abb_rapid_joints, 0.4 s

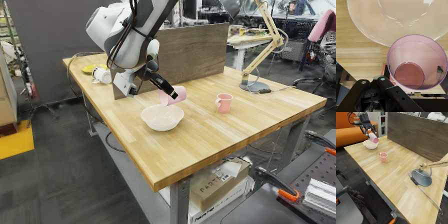R joints 46 44 -24 -93 -18 111 131, 583 146 118, -7 -64 -76, 99 -12 0, 68. Camera 13 547 421, 72 -50 -48, -58 -82 -2
MoveAbsJ [46.2,44.2,-23.5,-93.3,-18.2,110.7,131.1], vmax, fine, tool0;
g_MoveTo 68.3;

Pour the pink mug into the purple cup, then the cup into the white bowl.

MoveAbsJ [36.2,30.2,-21.0,-109.5,-7.3,128.4,123.0], vmax, fine, tool0;
g_MoveTo 28.9;
